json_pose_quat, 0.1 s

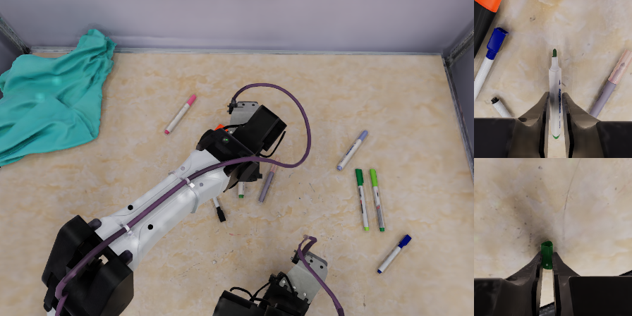R 127 -90 17, 34 -20 -92, -50 -86 0, 11. L 408 -22 36, 43 -4 -90, -3 -100 3, 12. Camera 163 -17 747, 36 1 -93, 1 -100 -1
{"right": {"position": [0.127, -0.090, 0.017], "rotation": [0.052, 0.946, -0.256, 0.195], "gripper": 0.011}, "left": {"position": [0.408, -0.022, 0.036], "rotation": [0.016, 0.976, -0.010, 0.219], "gripper": 0.012}}

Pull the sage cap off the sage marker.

{"right": {"position": [0.131, -0.095, 0.018], "rotation": [0.061, 0.943, -0.254, 0.207], "gripper": 0.029}, "left": {"position": [0.408, -0.012, 0.014], "rotation": [-0.007, 0.979, -0.009, 0.206], "gripper": 0.000}}
